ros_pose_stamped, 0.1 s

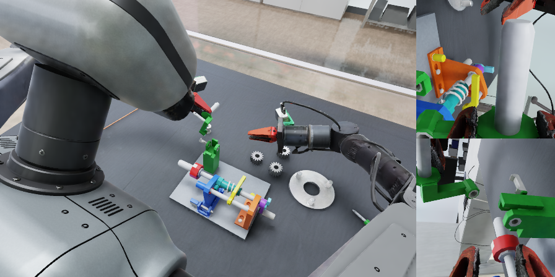R 472 -80 170, -28 93 -22, 22 -17 -96, 19. L 440 64 218, -7 -94 -33, -5 -33 94, 31. Camera 4 -197 696, 57 33 -76, 50 -87 0
right_pose: {position: {x: 0.4720, y: -0.0800, z: 0.1696}, orientation: {x: -0.762, y: -0.176, z: 0.039, w: 0.622}}
right_gripper: {position: 0.0187}
left_pose: {position: {x: 0.4398, y: 0.0635, z: 0.2183}, orientation: {x: 0.816, y: -0.038, z: -0.014, w: 0.577}}
left_gripper: {position: 0.0314}

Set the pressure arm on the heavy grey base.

right_gripper: {position: 0.0185}
left_pose: {position: {x: 0.4410, y: 0.0398, z: 0.2052}, orientation: {x: 0.778, y: 0.017, z: -0.025, w: 0.627}}
left_gripper: {position: 0.0000}
